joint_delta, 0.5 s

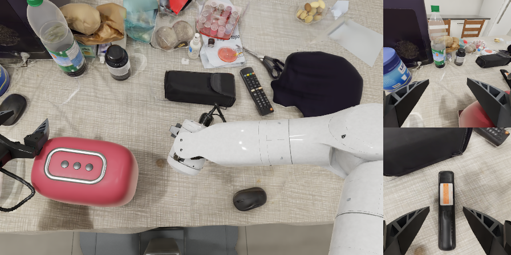R joints -15 -60 -28 -106 147 -29 -68, 354 -97 42, 31 -16 -94, -47 -88 0, 70. L joints 115 -84 -125 -133 8 49 -56, 363 302 211, 79 -24 -57, -27 -96 3, 90. Camera 154 0 847, 29 -10 -95, -3 -99 10

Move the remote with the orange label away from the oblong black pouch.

R472489493550494519534459
